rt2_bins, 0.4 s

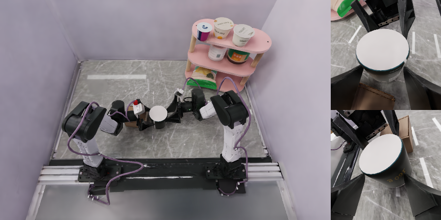R 294 -23 80, -8 99 -10, 90 3 -44, 86. L 281 62 84, 21 -96 -15, -98 -21 -4, 84. Camera -187 17 949, 51 -3 -86, -2 -100 3

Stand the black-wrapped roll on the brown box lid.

0 117 121 128 127 129 131 1 116 123 125 136 96 126 5
